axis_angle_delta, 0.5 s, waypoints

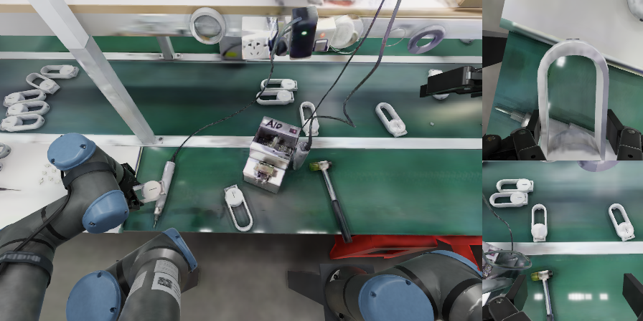R 369 -367 438, 50 1 -87, 1 -100 0, 88. L 269 335 75, 0 0 -100, 95 31 0, 61. Camera 77 5 762, 42 1 -91, 1 -100 0

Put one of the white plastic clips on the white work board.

left position: -3.2 16.0 -2.0; rotation: 0.00 0.00 -1.00 17.8; gripper: 5.0
